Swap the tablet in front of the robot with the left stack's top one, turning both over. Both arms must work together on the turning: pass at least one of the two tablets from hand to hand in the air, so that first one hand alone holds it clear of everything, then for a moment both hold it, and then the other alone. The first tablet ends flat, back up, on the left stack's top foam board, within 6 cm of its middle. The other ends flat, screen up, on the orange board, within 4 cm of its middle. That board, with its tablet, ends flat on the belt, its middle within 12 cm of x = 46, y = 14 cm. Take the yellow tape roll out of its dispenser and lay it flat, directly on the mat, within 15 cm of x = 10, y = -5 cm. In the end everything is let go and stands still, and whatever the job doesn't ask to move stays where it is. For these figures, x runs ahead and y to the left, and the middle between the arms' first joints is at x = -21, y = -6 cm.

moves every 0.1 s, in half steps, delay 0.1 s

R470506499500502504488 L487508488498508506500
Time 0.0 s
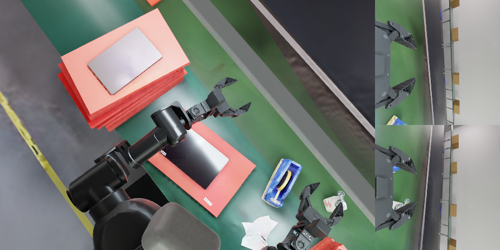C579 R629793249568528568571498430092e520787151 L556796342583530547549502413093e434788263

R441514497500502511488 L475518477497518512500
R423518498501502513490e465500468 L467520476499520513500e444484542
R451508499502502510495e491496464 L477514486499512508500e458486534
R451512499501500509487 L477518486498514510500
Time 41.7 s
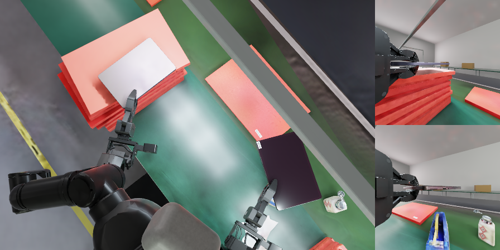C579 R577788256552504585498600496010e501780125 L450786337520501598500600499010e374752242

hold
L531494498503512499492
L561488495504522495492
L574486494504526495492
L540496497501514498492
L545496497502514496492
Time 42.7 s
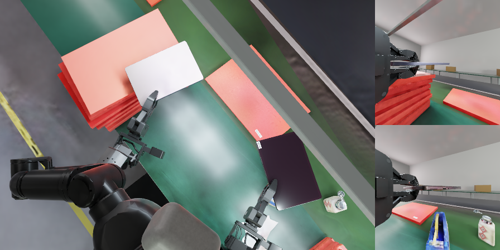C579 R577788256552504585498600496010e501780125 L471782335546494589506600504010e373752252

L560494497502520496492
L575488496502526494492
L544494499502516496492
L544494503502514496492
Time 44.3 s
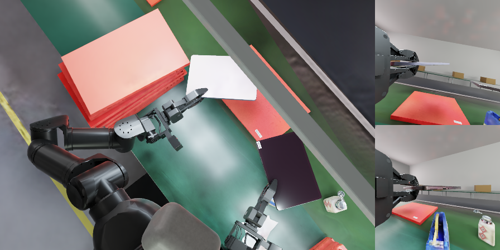C579 R577788256552504585498600496010e501780125 L517778336584488552518598493010e385756282

L562502508493520495492
L576494510496524494492
L546496510497514497492
L517498507477508488492
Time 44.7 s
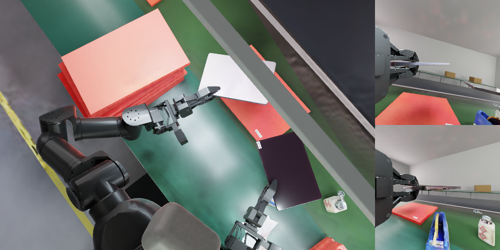C579 R577788256552504585498600496010e501780125 L528777337590486541520597488010e391758288

L503502503453506478492
L500496506431508467492
L500494506416512461492
L500494504415514460492
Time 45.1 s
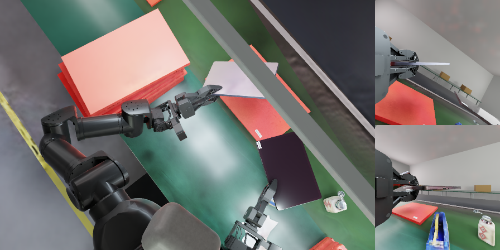C579 R577788256552504585498600496010e501780125 L529778337591487540534580450010e392760287

L500494504413512460492
L501494503412512457492
L502492501414512458492
L503492499412514457492
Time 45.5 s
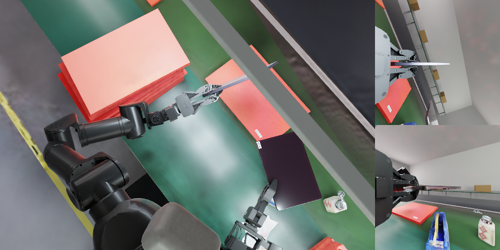C579 R577788256552504585498600496010e501780125 L529779338590487541543521412010e394766281

L502490496412516457492
L502486496414514456492
L502488496414512456492e503518467
L500488494414514456492
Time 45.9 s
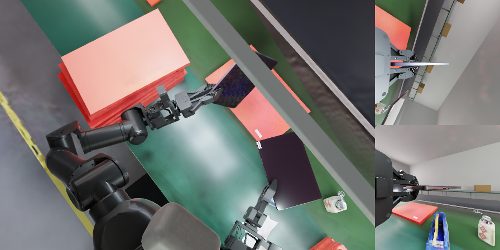C579 R577788256552504585498600496010e501780125 L529780339590487541530451418010e395769276

L500486496414514456492
L498484499430512465492
L500484500445510471492
L516512504467504486492e521520485
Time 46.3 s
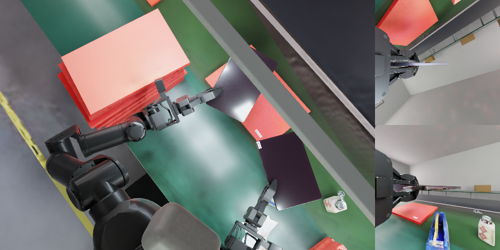C579 R577788256552504585498600496010e501780125 L529780338591488540506409458010e395771273

L532538507485498500492e535530488
L539552510489496506492
L529528503492500503492
L530528501492500503492
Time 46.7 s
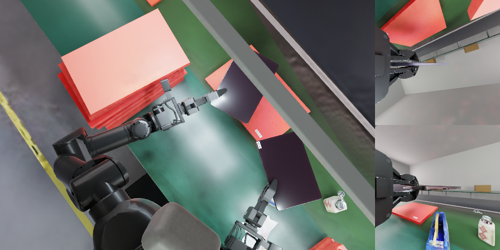C579 R577788256552504585498600496010e501780125 L534789339591495542509405470010e401775272

L536540506491500505492
L543552505491500507492
L531530504495500502492
L533528503493500501492
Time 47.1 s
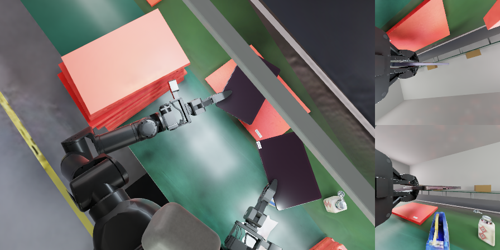C579 R577788256552504585498600496010e501780125 L540799340590504543516404475010e407778274

L539540505491498505492
L546552504489498506492e554522496
L534530501493500501492e539516494
L533528505494498500492
